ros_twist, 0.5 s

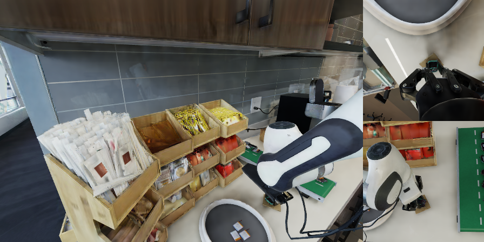R 373 -48 23, 3 -16 -99, 96 -26 7, 36. Camera 167 491 528, 81 -49 -32, -53 -85 -4

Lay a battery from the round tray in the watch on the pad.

twist: {linear: {x: -0.003, y: 0.005, z: 0.056}, angular: {x: -0.01, y: 0.01, z: 0.00}}
gripper: {position: 0.054}
